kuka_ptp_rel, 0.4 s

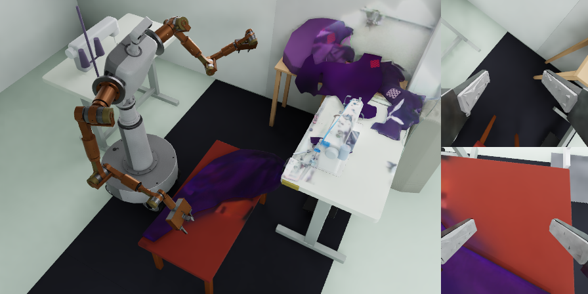R joints 117 -87 -69 -78 11 51 -7, 631 -443 -187, 53 -2 -85, -2 -100 1, 84. L joints 38 72 -131 -87 34 121 -76, 466 862 98, -25 41 -88, 85 53 0, 61. Base. Head 0 34. Camera 1211 -1372 1763, -25 60 -76, 92 38 0

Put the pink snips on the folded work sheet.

L: GRIP(59.5)
SET_base({forward 20.0, left -1.4, turn_left -1.93})
